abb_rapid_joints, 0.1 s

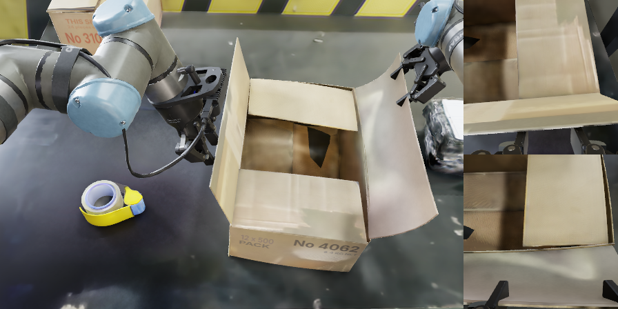R joints -96 -110 -78 -82 115 -89, 627 -414 263, 5 44 -89, 99 -13 -1, 87. L joints -100 -89 -101 -79 67 91, 436 13 282, -6 -40 -91, -98 20 -3, 45. Camera 3 0 855, 59 -4 -80, -2 -100 3
T_ROB_R: MoveAbsJ [-96.1,-110.1,-78.2,-82.4,115.3,-89.0], vmax, fine, tool0;
T_ROB_R: g_MoveTo 87.4;
T_ROB_L: MoveAbsJ [-100.0,-88.8,-100.6,-78.9,67.2,91.5], vmax, fine, tool0;
T_ROB_L: g_MoveTo 44.5;

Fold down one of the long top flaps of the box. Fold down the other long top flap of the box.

T_ROB_R: MoveAbsJ [-94.6,-109.5,-78.6,-81.8,115.3,-87.4], vmax, fine, tool0;
T_ROB_L: MoveAbsJ [-101.9,-89.6,-100.0,-77.9,67.3,89.4], vmax, fine, tool0;
T_ROB_L: g_MoveTo 44.8;
